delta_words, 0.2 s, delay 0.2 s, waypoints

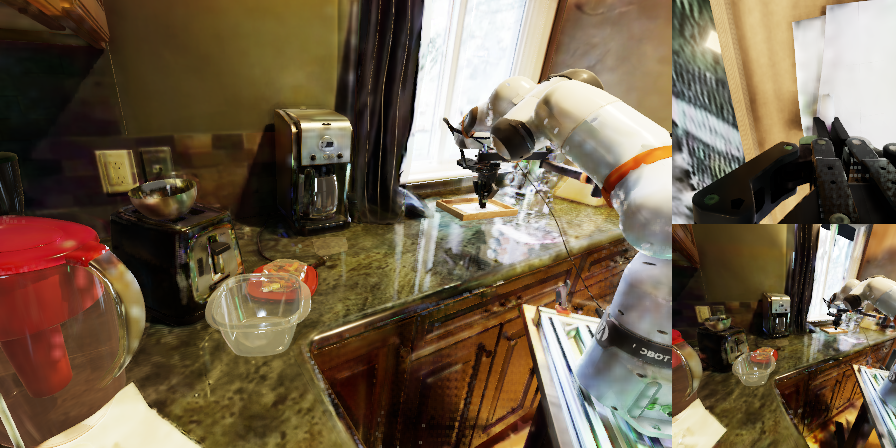R 575 392 1183, 2 100 -1, -18 2 98, 8. Camera 416, 1 38 92, 100 -3 0

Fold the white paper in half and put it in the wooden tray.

R left 4 down 1 near 4 tipaway 1 tipleft 1 close 8
